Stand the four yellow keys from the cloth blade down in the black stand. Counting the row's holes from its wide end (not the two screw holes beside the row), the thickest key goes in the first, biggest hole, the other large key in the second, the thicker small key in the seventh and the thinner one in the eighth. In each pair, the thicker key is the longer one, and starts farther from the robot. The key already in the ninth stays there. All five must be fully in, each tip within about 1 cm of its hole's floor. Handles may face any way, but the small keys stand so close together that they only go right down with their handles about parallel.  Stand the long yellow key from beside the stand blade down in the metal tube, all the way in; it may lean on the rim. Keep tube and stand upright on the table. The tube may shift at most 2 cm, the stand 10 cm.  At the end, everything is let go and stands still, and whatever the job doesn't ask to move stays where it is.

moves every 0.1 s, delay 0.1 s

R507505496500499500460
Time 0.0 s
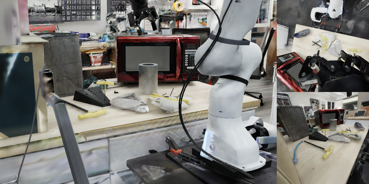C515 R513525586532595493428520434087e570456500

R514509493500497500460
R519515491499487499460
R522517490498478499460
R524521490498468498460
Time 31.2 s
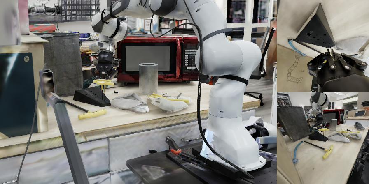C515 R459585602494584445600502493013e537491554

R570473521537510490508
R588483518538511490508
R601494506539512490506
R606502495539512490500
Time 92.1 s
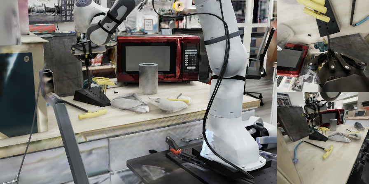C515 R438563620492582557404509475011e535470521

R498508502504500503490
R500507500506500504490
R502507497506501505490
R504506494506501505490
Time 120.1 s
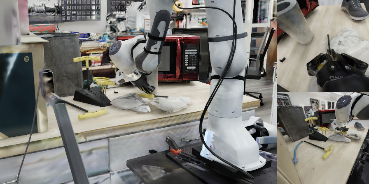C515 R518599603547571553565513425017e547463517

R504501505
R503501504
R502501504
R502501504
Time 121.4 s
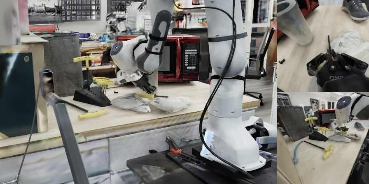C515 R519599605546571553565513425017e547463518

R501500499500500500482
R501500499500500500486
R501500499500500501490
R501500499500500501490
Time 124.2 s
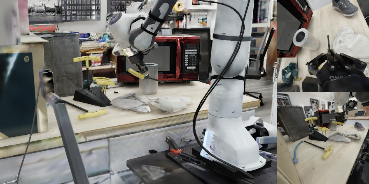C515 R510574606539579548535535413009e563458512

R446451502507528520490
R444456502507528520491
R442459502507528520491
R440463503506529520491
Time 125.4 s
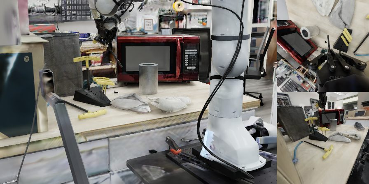C515 R466542610514588544433542439009e553460513

R433491505507527521491
R435496504506527522491
R437500504507527522491
R443506504506525521491
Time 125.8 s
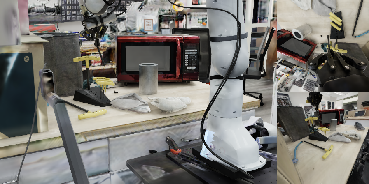C515 R451539612506587548411527464009e546463514

R449510504506524520491e467517507
R459514504505520516491e472515506
R467516504505518514491
R476515504504513510491
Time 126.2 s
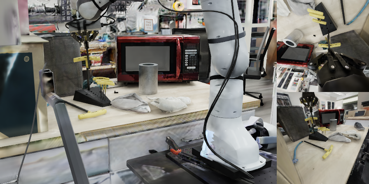C515 R440542612500585552401508488009e540466514

R481514504504510507491
R485509503503505503491
R488505502502502501491
R490502501
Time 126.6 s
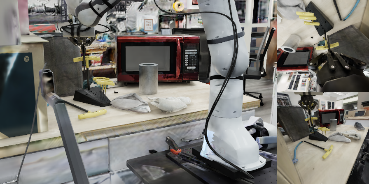C515 R436546613499584554400500499009e537467515

R491500501
R491500501
R491500501
R491500500
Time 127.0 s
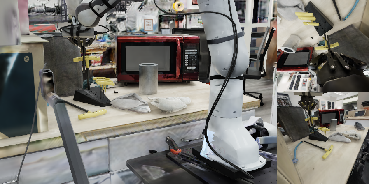C515 R436546613499584555400499500009e536467515

R492501500
R495501500
R498500500
hold
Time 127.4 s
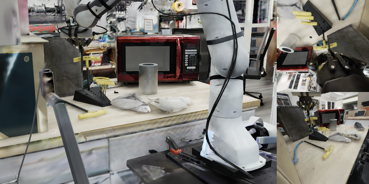C515 R434546613499583556400499499009e535468515

R502499499
R503499499
R503499499
R503499499
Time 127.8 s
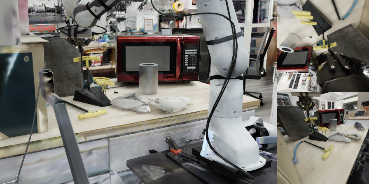C515 R433546614499583556400500499009e534469515

R502499499
R502500499
R501500499
R501499499
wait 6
R504507499
R506515499
R511527499
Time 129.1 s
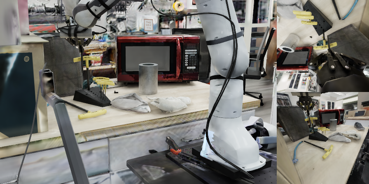C515 R434546614500583556400500499009e534469515

R515536500500499500491
R516540502500498501491
R516538503
R515533504
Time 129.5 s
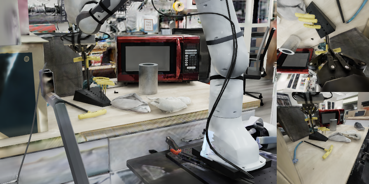C515 R438555613501584555400504497009e535469516

R510522503501501503491
R508519502501501503491
R505516502501501503491
R505516503501501504491
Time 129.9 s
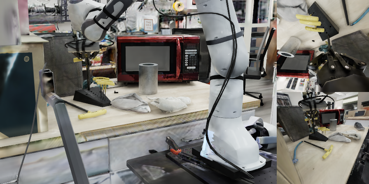C515 R441561613502584555400505496009e535469516

R505515503501501504491
R504515504501501504491
R504515504500501503491
R503515503500501503491
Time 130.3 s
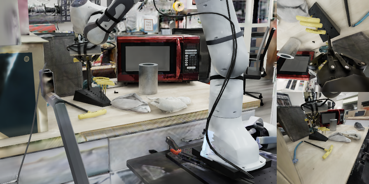C515 R442565613501584555400505495009e535469516

R502514504501501503491
R500512504501501504491
R499510505501501504491
R499508505501501504491
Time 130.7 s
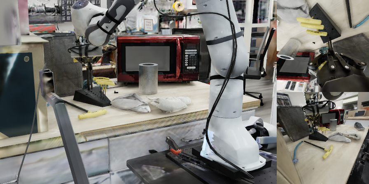C515 R443567613501584554400505495009e535469516

R499507505501502503491
R499507505501502503491
R499507505501502503491
R499506504501501503491
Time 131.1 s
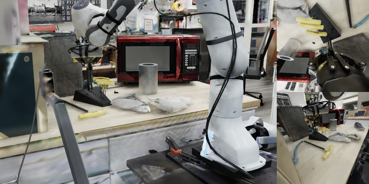C515 R443567613500584554400504495009e535469516

R499505503
R499502501
hold
hold
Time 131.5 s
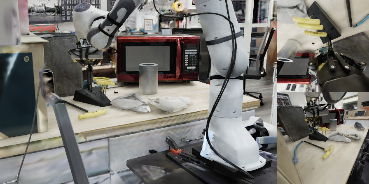C515 R443569614499584555400502496009e534469517

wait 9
R500500500
R500501500
R500502500
R500504500
R500505500
R500506500
R500507500
R500509500
R500511500
R500513500
R500515500
R501516500
R501515501
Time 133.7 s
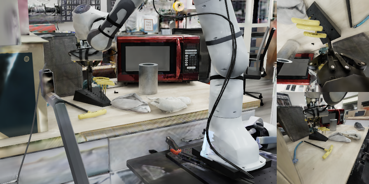C515 R443570614499583555400502496009e533470517

R501516501
R501516501
R501515501
R501515501
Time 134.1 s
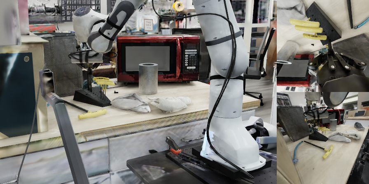C515 R443573614499583555400502496009e532470517

R501516501
R501515501
R501516501
R501516501
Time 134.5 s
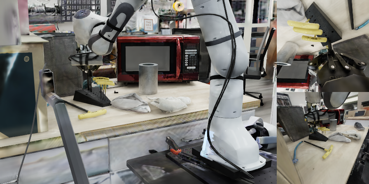C515 R443575614499583555400502496009e531471517

R501513501
R501511501
R501508501
R501507501
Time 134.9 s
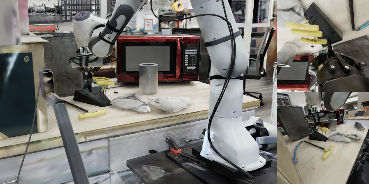C515 R443577614499583555400502496009e531472518

R501506501
R501504501
R501502501
hold
